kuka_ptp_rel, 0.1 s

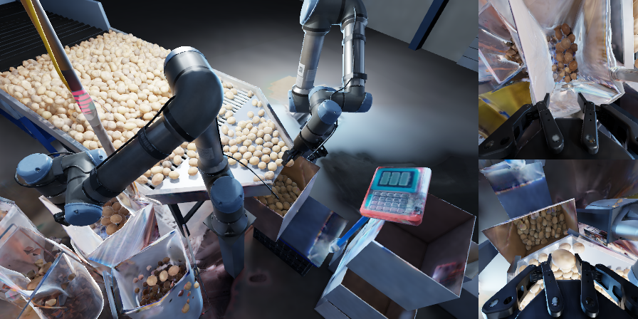R joints 36 -85 -129 -57 71 -39, -52 55 332, 26 19 -95, 24 94 25, 49. L joints -26 -94 -115 -58 88 71, 340 752 345, 5 1 -100, -13 -99 -2, 62. Camera -318 678 1110, 43 -48 -76, -75 -66 -1

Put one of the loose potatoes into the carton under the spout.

R: PTP_REL {A1 -1.22, A2 -4.63, A3 0.18, A4 4.66, A5 2.52, A6 -4.01}
R: GRIP(9.4)
L: GRIP(61.2)
